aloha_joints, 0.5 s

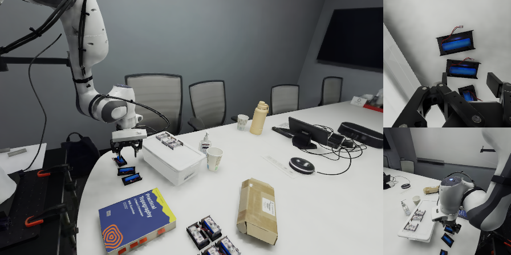R joints 12 32 4 -139 -17 171 -52, 428 160 115, -1 0 -100, -99 11 1, 67. Camera 293 -611 664, 47 76 -45, 87 -49 8
[0.214, 0.565, 0.075, -2.431, -0.297, 2.988, -0.904, 0.76]

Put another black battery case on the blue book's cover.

[0.356, 0.610, 0.109, -2.340, -0.358, 2.931, -0.907, 0.76]
